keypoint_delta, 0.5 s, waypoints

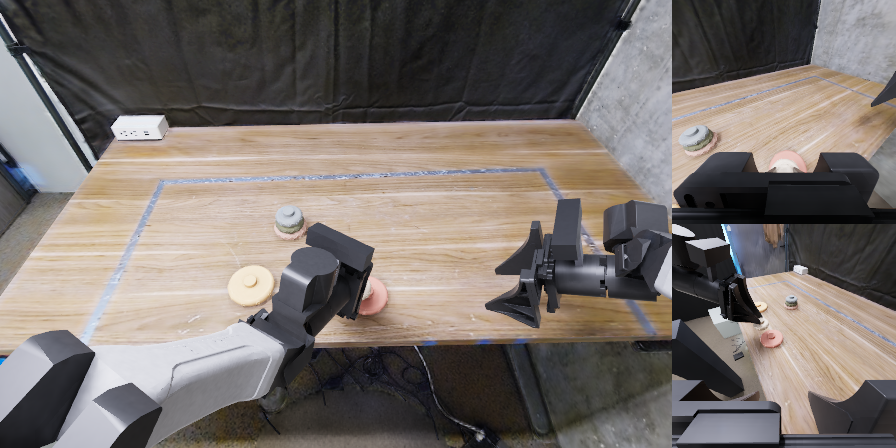R 261 505 321, -78 48 41, 47 0 88, 74. L 28 532 352, 49 37 79, 85 1 -53, 22. Camera 626, -1 73 68, 100 1 0

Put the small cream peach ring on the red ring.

R500500500 L500518498480498513518499489
